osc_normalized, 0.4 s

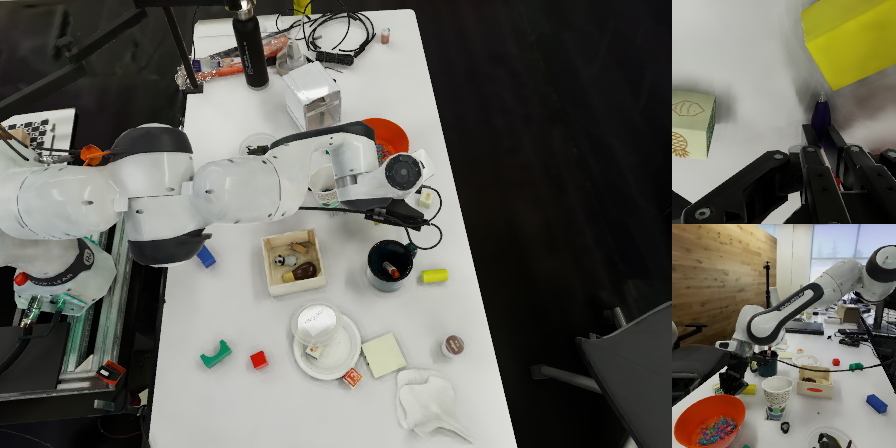R 766 199 16, 13 44 -89, -96 30 1, 12. Camera 565 -399 999, 3 45 -89, 100 -8 -1

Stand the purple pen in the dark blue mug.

[0.162, -0.148, 0.252, -0.116, 0.001, 0.055, 1.00]
